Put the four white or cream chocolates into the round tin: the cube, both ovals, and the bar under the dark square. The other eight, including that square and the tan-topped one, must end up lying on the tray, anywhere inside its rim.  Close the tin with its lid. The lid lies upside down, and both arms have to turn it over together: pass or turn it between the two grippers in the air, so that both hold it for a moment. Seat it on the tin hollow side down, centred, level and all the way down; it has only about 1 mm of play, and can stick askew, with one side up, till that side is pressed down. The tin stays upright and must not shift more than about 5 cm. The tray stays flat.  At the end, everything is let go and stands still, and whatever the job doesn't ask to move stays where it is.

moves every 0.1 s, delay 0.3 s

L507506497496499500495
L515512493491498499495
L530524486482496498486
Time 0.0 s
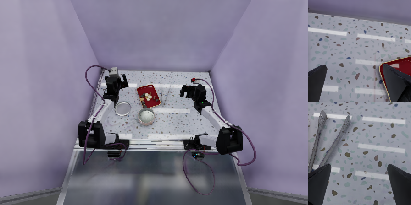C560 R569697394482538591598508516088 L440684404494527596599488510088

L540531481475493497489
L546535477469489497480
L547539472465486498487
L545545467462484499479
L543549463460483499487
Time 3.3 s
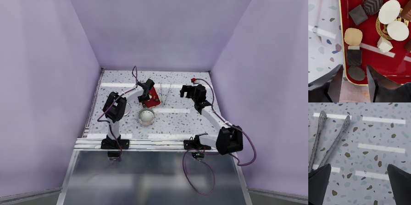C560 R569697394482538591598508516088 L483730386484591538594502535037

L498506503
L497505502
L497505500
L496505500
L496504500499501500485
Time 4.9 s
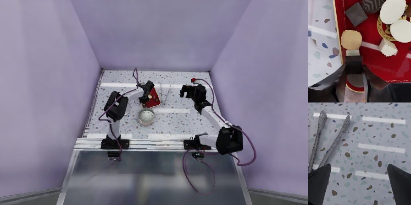C560 R569697394482538591598508516088 L483733386485592537595502532025

L502483503
L502482503
L502483504503499498490
L502486503502499498490
L501490501
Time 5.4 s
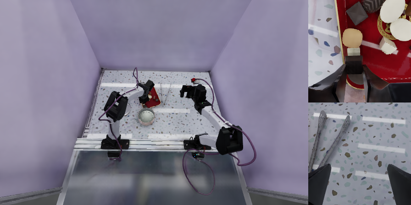C560 R569697394482538591598508516088 L483732386485592536595503532025

L501496501
hold
L500502500
L500502500
L500502500
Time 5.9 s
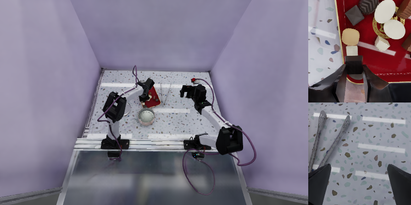C560 R569697394482538591598508516088 L484728386486591538595501532025

L500502500
L500502500
L500502500
L500502500
L500502500
L499502500
L509502500
L518503499
L535504498
L549507496
L551515492498501503490
L542520491498500504490
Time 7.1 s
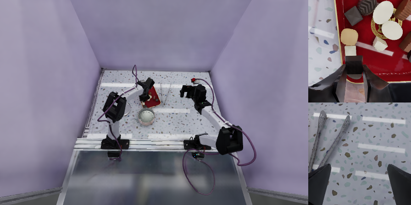C560 R569697394482538591598508516088 L485726387487591539594499534025

L522527493498499505490
L509531496499498505490
L500530499500498505490
L500529500501499505490
L499524499501500505490
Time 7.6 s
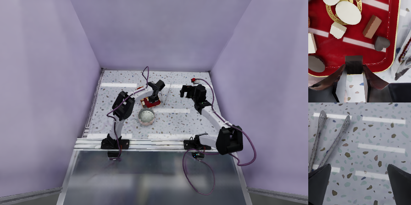C560 R569697394482538591598508516088 L503730386490592538595497532025

L498521497501501505490
L497518497500501505490
L496516496500501505490
L497514497500501505514
L497513496500501505510
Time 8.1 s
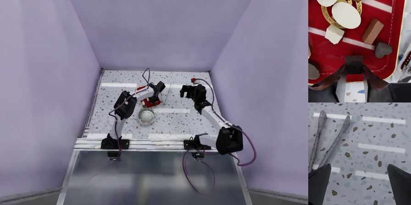C560 R569697394482538591598508516088 L503734387489592538594497533025

L496504496500501505509
L497493496499501504500
L493478497500500503500
L486467497499500504500
L471467499500499506500
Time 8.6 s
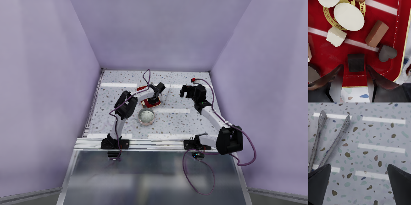C560 R569697394482538591598508516088 L503736386486591538594500533035

L457469500501499508500
L449472501501499509482
L445477501501499510482
L456481501500500509478
L467485499500502507490
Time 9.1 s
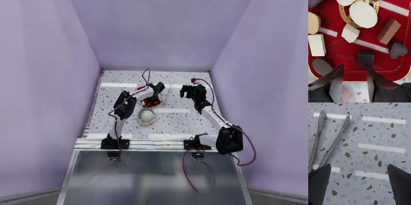C560 R569697394482538591598508516088 L497733385480591536594507534033

L480485498500502504494
L486485498501502502500
L491483500
L492483501
L493484501
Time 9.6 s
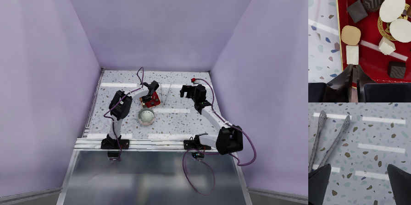C560 R569697394482538591598508516088 L485732385472589535592515536007

L493484501
L493486501
L494491500
L496498498
L498503497
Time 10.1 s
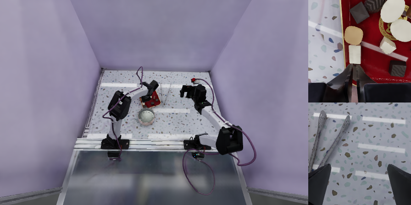C560 R569697394482538591598508516088 L484729385473589537593514535007

L500504498
L501503499
L502503500
L502503500
L502502500
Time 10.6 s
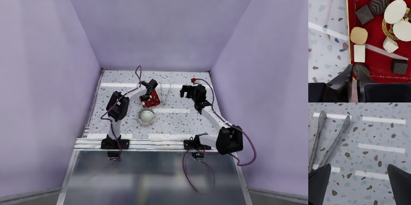C560 R569697394482538591598508516088 L482727385472589537593514535007

L502502500
L502502500
L502502500
L502502500
L501502500
L501502500
L500511503
L498520506
L498526507
L497530507
L497526507
L498521507
L499513507
L499508506
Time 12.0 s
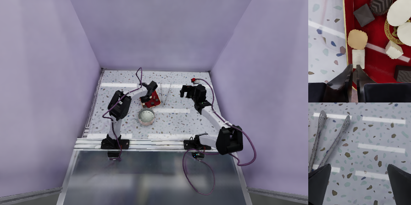C560 R569697394482538591598508516088 L482734385471589536592516535007

L499508505
L499508505
L499508505
L499508505501500499507
L499507505501499499507
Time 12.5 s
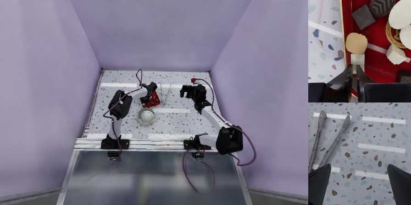C560 R569697394482538591598508516088 L481736386471589536593516534007

L499507505501499499506
L500508505
L500508505
L500508505
L501508505501499498507
L502508505501499498507
L503508506501499498510
L504509505500499499508
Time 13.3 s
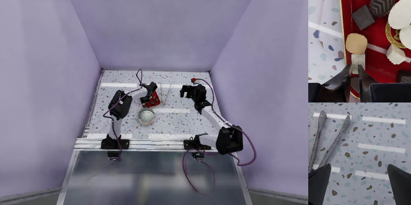C560 R569697394482538591598508516088 L481736386471589536593516534011

L504509504500499499509
L504509504499499500506
L505509503499499500507
L506508502
L505506500
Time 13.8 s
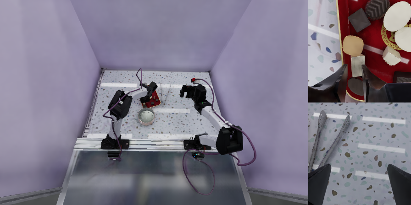C560 R569697394482538591598508516088 L482736387472588538593514534024

L506499501
L505498501500499497492
L503499501501499495492
L503500501502499493479
L502500499503499490484
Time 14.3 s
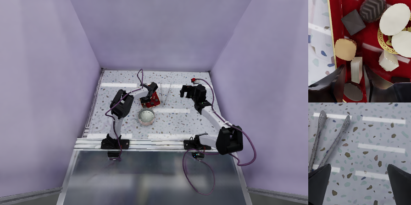C560 R569697394482538591598508516088 L483739388472588537593516534028

L501499498502499491490
L500499497500499493495
L500499497499499496495
L500498497499499497495
L500489497499499497490
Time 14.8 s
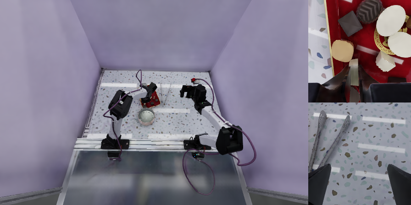C560 R569697394482538591598508516088 L484739389477588540593509535011

L500479497499499497490
L500473497499499497490
L500467498
L503468501501499496490
L504470504502500496490
L505475504503500496490
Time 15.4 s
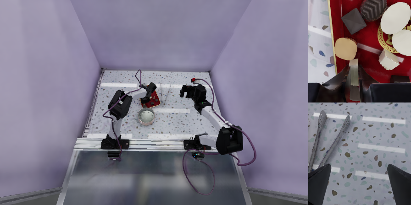C560 R569697394482538591598508516088 L482738387476590537593511534011

L504479504503500496490
L505479505503499496490
L505479505503499496490
L505481505503500496490
L504486504503500497490
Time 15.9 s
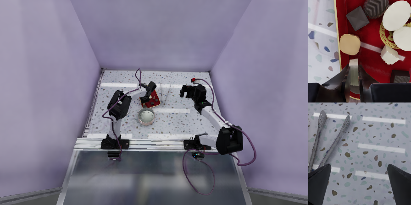C560 R569697394482538591598508516088 L482736387476590537593511534012

L501495501
hold
L500504499
L500504499
L500504500
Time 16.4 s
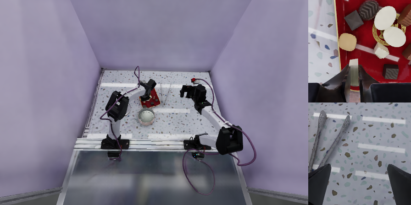C560 R569697394482538591598508516088 L484730388479589540594506535012

L500504500
L500504500
L500504500
L500504500
L500503500
L500503500
L500499498497507500490
L501494496494514499490
L501486491491525498490
L502478488489535498490
L503470481487542497490
L505462475487546496490
L507459461489544495490
L507462447490542495490
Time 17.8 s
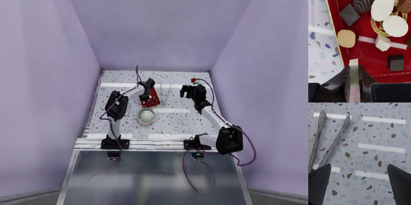C560 R569697394482538591598508516088 L484729385489594532599508512012

L507473433492531496490
L507485422494522498490
L507505428495514499490
L505518442497508500490
L503531467498503499490
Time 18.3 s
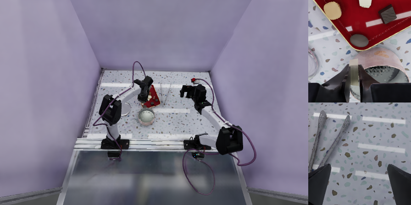C560 R569697394482538591598508516088 L485718373504597526597502475011

L504539485
L506541497502500497490
L508542501503500496490
L508537502502501497490
L508531501502501497490
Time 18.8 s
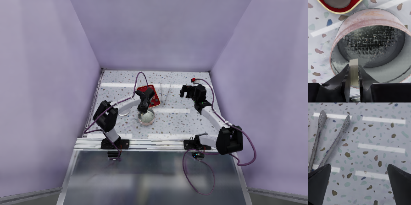C560 R569697394482538591598508516088 L485726355504598519594503466012

L508518501502501497490
L507510500502501497490
L505507498
L503507496
L501507494499501500514
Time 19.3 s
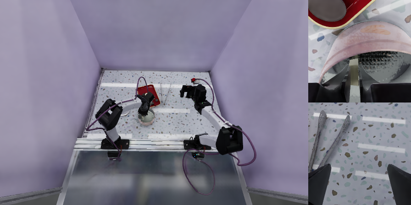C560 R569697394482538591598508516088 L486736356506597522594502466012

L500506494499501500509
L501492496499501500508
L502479498
L501458499
L502439501
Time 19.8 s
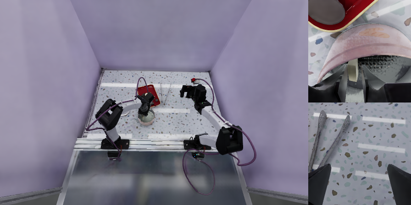C560 R569697394482538591598508516088 L486738356507597522594501466021

L505435514
L503440522
L503463542
L501484559498501502500
L500508571499502503507
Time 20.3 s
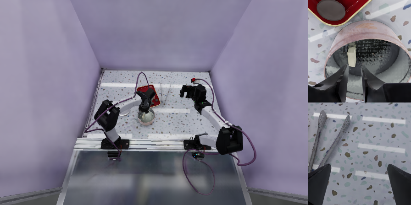C560 R569697394482538591598508516088 L489725359508597523594500466021

L501520572502504501507
L503520561506506499515
L507516558511507496510
L507508548512506495510
L507503541511506495500
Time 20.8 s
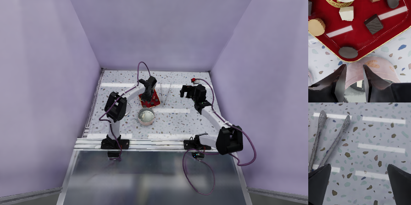C560 R569697394482538591598508516088 L491724381507597523595501469028

L505496531509504496500
L504491523507503497500
L503489517506503497500
L502489514505502498500
L501490513504502498500
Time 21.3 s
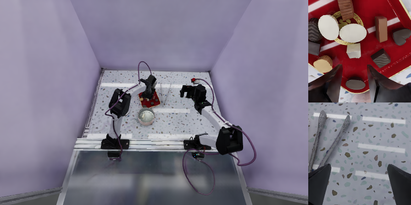C560 R569697394482538591598508516088 L493732393510595530594501465039

L500490511503502498500
L499491510503502498500
L499494507
L499498503
hold
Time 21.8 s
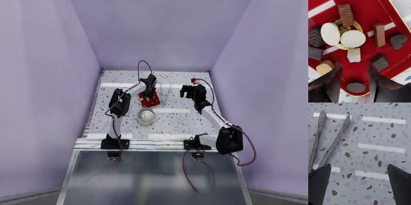C560 R569697394482538591598508516088 L494730395512594532593501463039

L502498500
L501498500
hold
hold
hold
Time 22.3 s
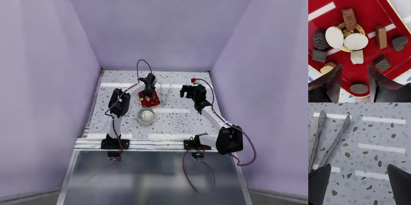C560 R569697394482538591598508516088 L493729397513593533593500462039

L501508499500497500500
L502517499500494500500
L502525499500494500500
L500534496499494501500
L499538493497496502500
L498538492497496503500
L498528494497497503500
L498520494498497502500
L497515494498497502500
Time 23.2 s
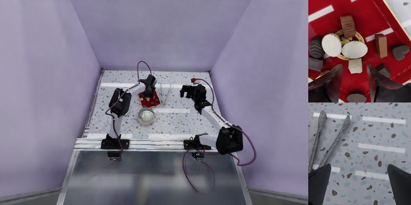C560 R569697394482538591598508516088 L494734398514593535594499465039

L497513493498497502500
L497513491498498503500
L497513490497498503500
L496512491497498503480
L497507495498498502480
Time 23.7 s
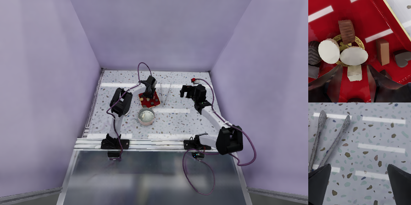C560 R569697394482538591598508516088 L495737399515592536594498466039

L499503497499499502476
L499501497499500501488
L499491497499500501489
L499482497499500501489
L499476497
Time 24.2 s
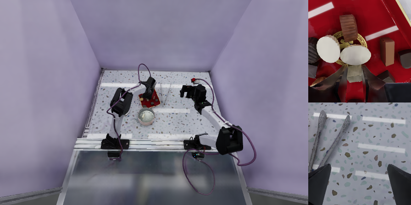C560 R569697394482538591598508516088 L494739397512593535595500468022

L499470498
L501471501
L502473503
L502477503
L502478503503501498490
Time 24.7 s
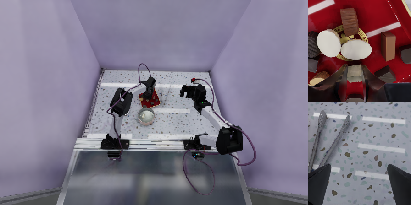C560 R569697394482538591598508516088 L493738396510594532595501468021

L503478504503501498490
L504478505504501498490
L504479505504501498490
L503482504503501498490
L501487503
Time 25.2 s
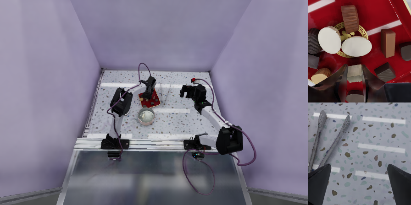C560 R569697394482538591598508516088 L493737395509595531595501468021

L500494501
hold
L499505498
L499504499
L499504499
